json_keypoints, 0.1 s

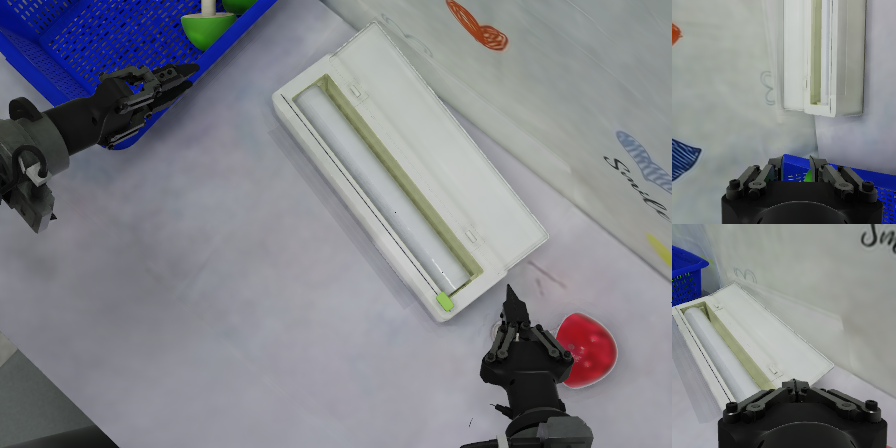R 540 -255 133, 58 56 -59, 70 -72 0, 0. L 469 160 188, 85 -16 -50, -49 8 -87, 31. Camera 352 -167 1074, 12 11 -99, 67 -74 0
{"right": {"points": [470.4, -322.3, 204.2, 532.7, -247.5, 133.3, 546.7, -261.9, 133.3]}, "left": {"points": [366.7, 178.4, 247.6, 456.8, 161.8, 166.1, 481.6, 157.5, 210.2]}}

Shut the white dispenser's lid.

{"right": {"points": [494.9, -341.6, 178.2, 558.1, -267.6, 107.3, 571.9, -282.1, 107.3]}, "left": {"points": [366.7, 178.4, 247.6, 457.0, 161.8, 166.3, 481.5, 157.6, 210.1]}}
